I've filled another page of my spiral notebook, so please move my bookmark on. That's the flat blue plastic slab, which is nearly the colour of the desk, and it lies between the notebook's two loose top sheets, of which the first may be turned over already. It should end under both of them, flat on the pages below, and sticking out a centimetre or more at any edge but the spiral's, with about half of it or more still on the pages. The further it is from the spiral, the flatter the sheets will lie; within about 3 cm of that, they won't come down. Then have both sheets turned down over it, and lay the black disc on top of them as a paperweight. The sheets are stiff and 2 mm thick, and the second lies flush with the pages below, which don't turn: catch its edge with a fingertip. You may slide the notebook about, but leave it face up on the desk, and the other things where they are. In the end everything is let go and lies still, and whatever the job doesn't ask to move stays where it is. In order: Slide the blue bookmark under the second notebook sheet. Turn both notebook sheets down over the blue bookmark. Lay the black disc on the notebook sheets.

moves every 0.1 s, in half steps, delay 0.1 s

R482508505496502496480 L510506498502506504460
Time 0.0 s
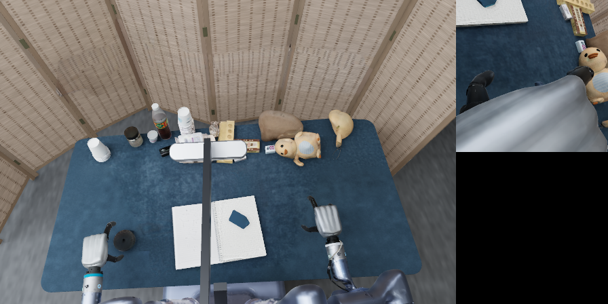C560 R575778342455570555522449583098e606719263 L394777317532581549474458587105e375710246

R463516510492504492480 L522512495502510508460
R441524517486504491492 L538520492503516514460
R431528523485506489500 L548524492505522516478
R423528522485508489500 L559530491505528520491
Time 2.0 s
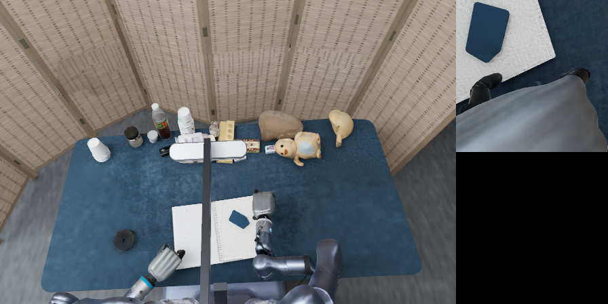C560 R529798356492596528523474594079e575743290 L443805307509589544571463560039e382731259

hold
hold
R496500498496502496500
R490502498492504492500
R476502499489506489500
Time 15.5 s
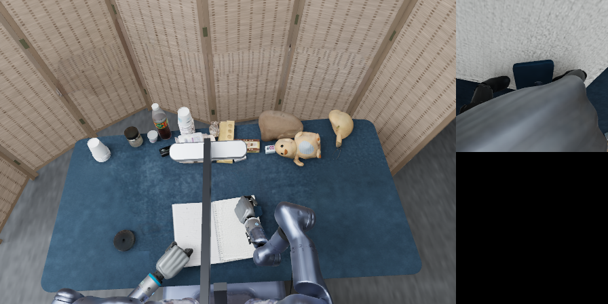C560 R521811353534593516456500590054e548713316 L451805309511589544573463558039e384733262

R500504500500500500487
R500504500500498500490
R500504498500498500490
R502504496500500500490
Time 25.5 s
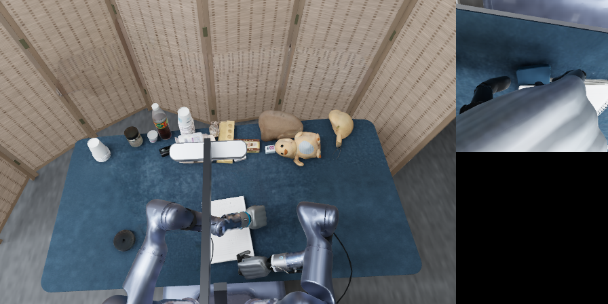C560 R519806303493593536402500481057e564705314 L517805338461592504588536531038e460693312

R536474506 L510484500
R522482501 L506488502
R530476501 L500470500
R542466504 L494448502
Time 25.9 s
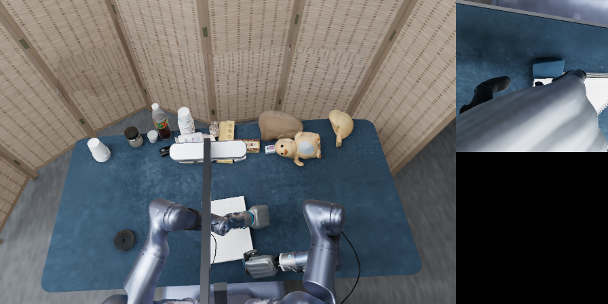C560 R524802304493593537402500481057e567702314 L518802338461592503588536531038e462691311

R530478503 L498462504
R510492502 L498490500
L496504496
L498502498
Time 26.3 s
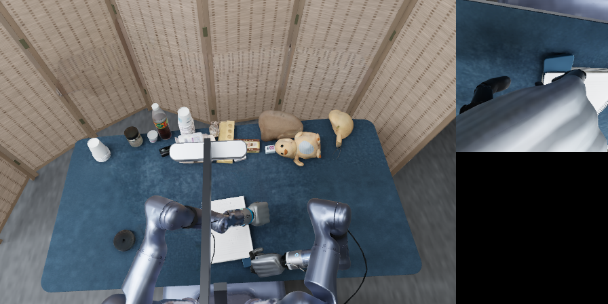C560 R529799304493593537402500481057e569698313 L518796338461592504588536531038e461685310

hold
hold
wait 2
R518494503 L482488497500500498540
R536488506 L466474494500500498540
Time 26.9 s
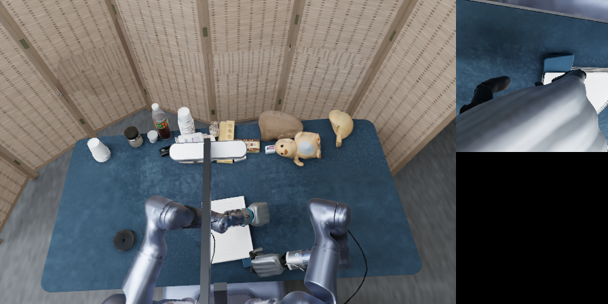C560 R529798304493593536402500481057e569698313 L517795338461592503588536531046e460684310

R556484509 L444458497500498498540
R562480509 L430448497502498498524
R566478509 L408466495502490494513
R566476509 L396486497504484492505
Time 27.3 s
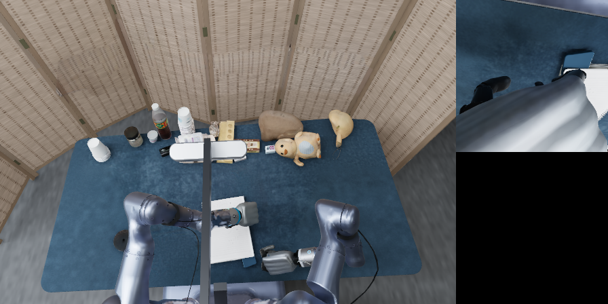C560 R542794306493593536402500481057e574696311 L502787336463593502588534534091e445678312

R558480507 L386502494504478490500
R548484506 L386506496507476488500
R526492503 L382508496505476488500
R508498502 L384508496505478488500
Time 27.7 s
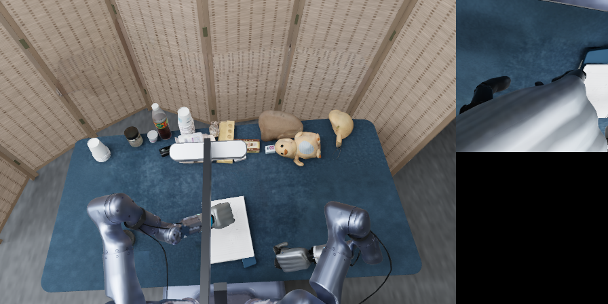C560 R551791307493593537402500481057e578695308 L479789334470595499584527548091e422680310

L384508496507478488500
L384510492505476488500
L384510492505476488500
L384510492504478490500
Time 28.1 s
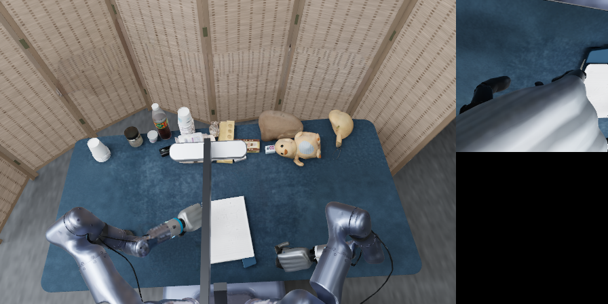C560 R551791307493593537402500481057e578695308 L458791332478597497577520560091e400685302

L384508492506480490500
L382508492506480490500
L382510490506480490500
L382510490506480492500
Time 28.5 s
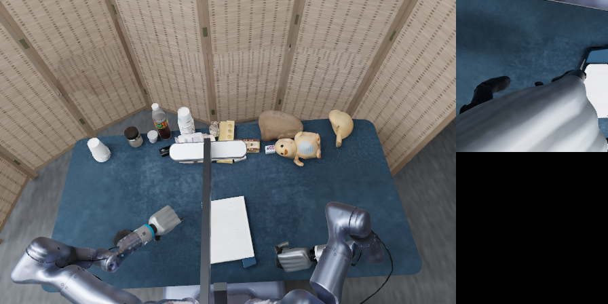C560 R551791307493593537402500481057e578695308 L435793331487599496567511573092e383689285

L384510492506482492500
L384510490506482492500
L386510488506482492500
L388510489506480492500
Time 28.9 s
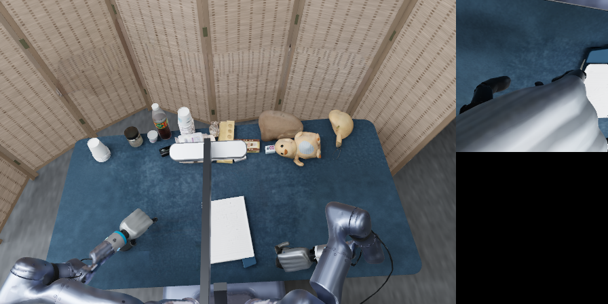C560 R551791307493593537402500481057e578695308 L410795329495600498555505583092e378691274

L406522489504486494500
L422534490502492494500
L446540493
L458542494
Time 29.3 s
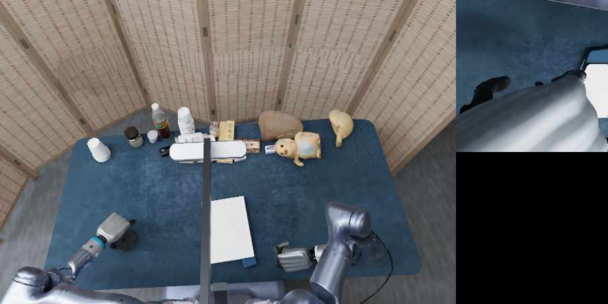C560 R551791307493593537402500481057e578695308 L391800328500600500546501589092e376698271

L484526495
L498510496
L504500500
hold
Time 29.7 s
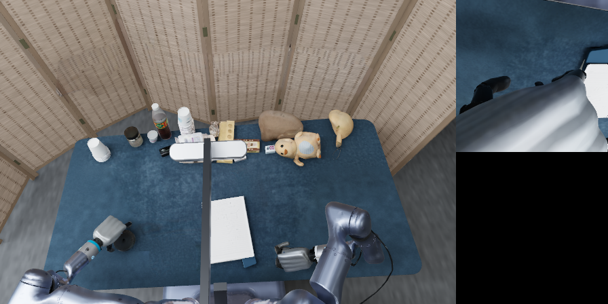C560 R551791307493593537402500481057e578695308 L387805327500600500547500588092e376705271

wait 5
L504512498
L504522496
L504518496
L500514498
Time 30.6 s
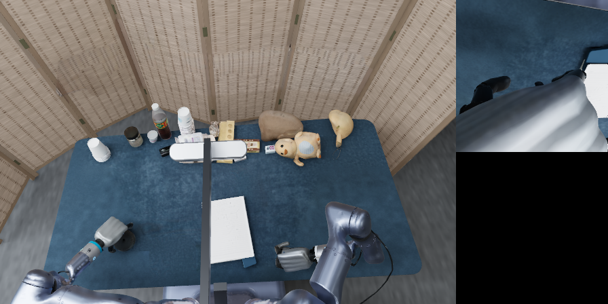C560 R551791307493593537402500481057e578695308 L388808327500600500547500588092e376707271

L500516500
L500516500
L500512500
L500512500
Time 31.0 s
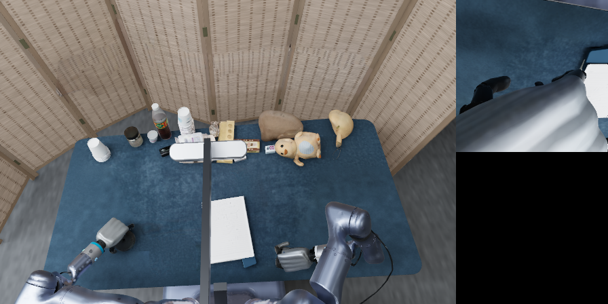C560 R551791307493593537402500481057e578695308 L388810327500600500547500588092e377709270

L500512498
L500514498
L498510500
L500504498
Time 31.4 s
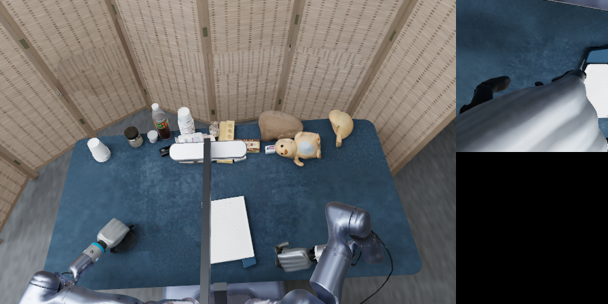C560 R551791307493593537402500481057e578695308 L388813327500600500547500588092e377712270

hold
hold
hold
L500500498500500500472
L500500500500500500472
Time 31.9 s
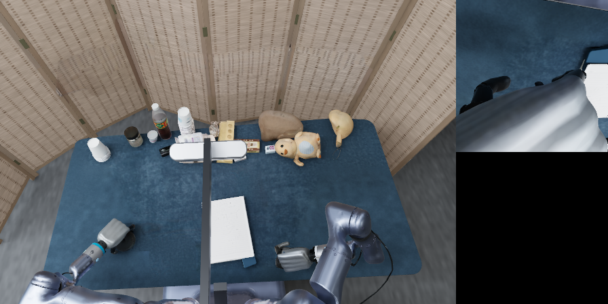C560 R551791307493593537402500481057e578695308 L388813327500600500547500588087e377712270

L498500500500500500487
L500500500500500500489
L500500500500500500489
L500500500500500500489
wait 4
L500484500
L500468500
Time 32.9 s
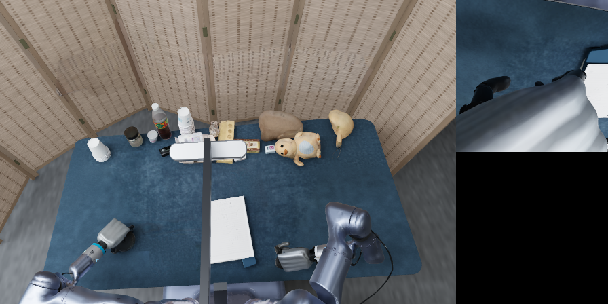C560 R551791307493593537402500481057e578695308 L388812326500600500547500588082e377710270

L504446504
L510436504
L546450508502504500490
L580470510502508500490
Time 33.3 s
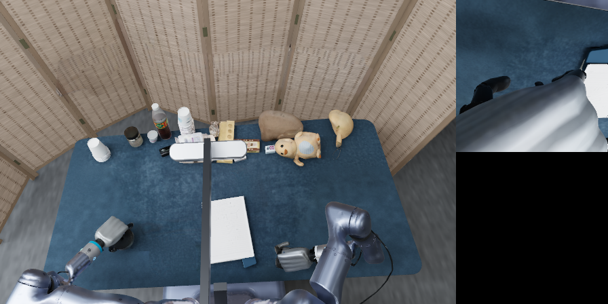C560 R551791307493593537402500481057e578695308 L391803326500600500548500588082e376702271

L608486509500510496490
L608494511500508498490
L614500508500508498490
L616500508498508496490
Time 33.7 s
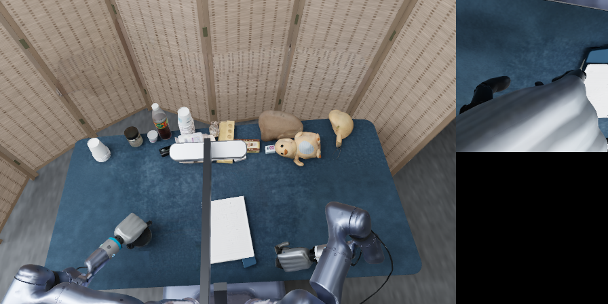C560 R551791307493593537402500481057e578695308 L411800328499600501554499584082e377698273

L616500508498508496490
L618498510498510496490
L620500506498510494490
L618500508498508494490
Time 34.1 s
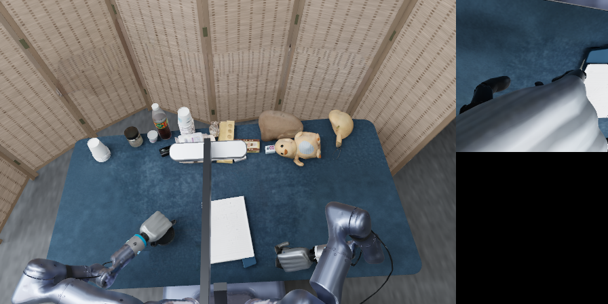C560 R551791307493593537402500481057e578695308 L437800330500600502561498579082e380705279

L618500506498508494490
L620498506498508496490
L620498506498508496490
L620498506498508494490
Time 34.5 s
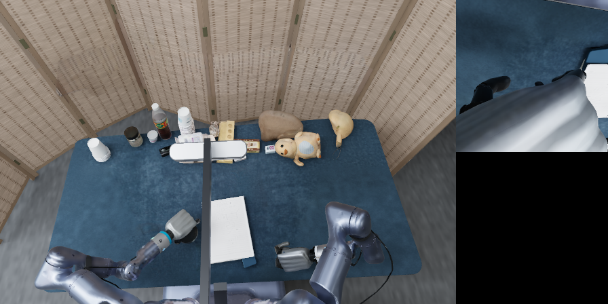C560 R551791307493593537402500481057e578695308 L461800331502600502566498575082e387713289

L618498508498510496490
L620498506498510496490
L610500507500508496490
L600500505500508498490
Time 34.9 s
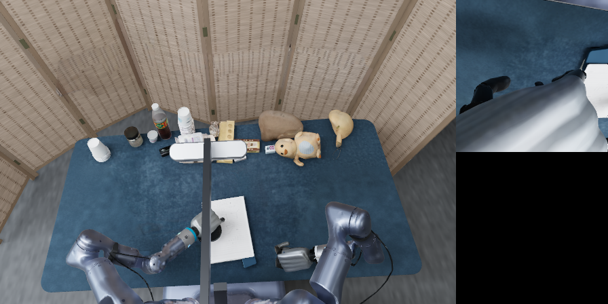C560 R551791307493593537402500481057e578695308 L484800332504600501571496570082e401720301

L576512504500506498490
L558524503500506498490
L528536499
L514536499
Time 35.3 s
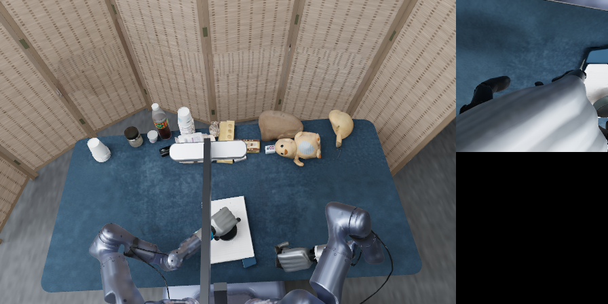C560 R551791307493593537402500481057e578695308 L496805334505600501574496567082e411725305

L502528498
L502518496
L504508496
L502502498
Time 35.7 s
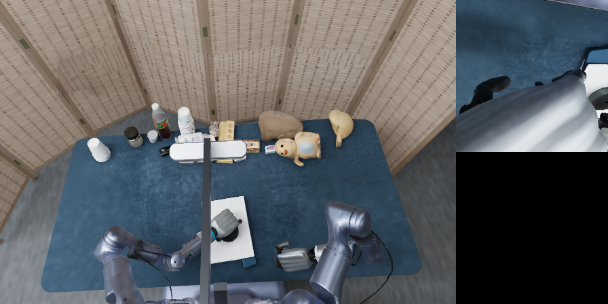C560 R551791307493593537402500481057e578695308 L496809333505600501574496567082e412728304

hold
hold
L500500500500500500519
L500500500500500500519
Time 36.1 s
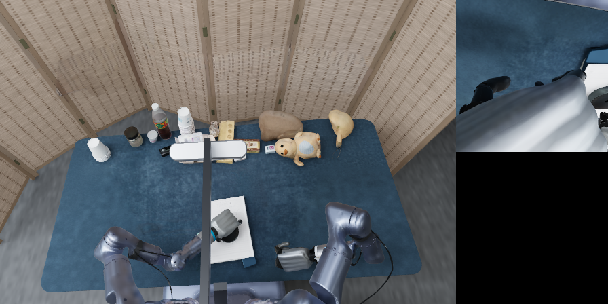C560 R551791307493593537402500481057e578695308 L496809333505600501574496567083e412728304

L500500500500500500511
hold
hold
hold
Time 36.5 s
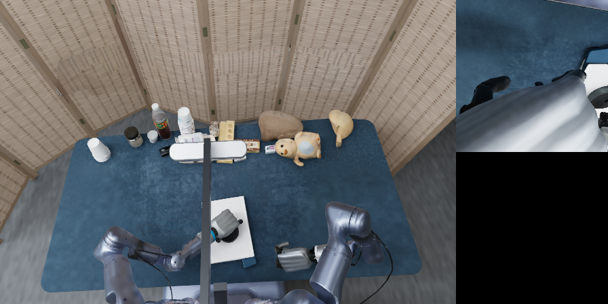C560 R551791307493593537402500481057e578695308 L496809333505600501574496567091e412727304

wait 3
L500484500
L500466500
L494444502
L484434499
L446450493
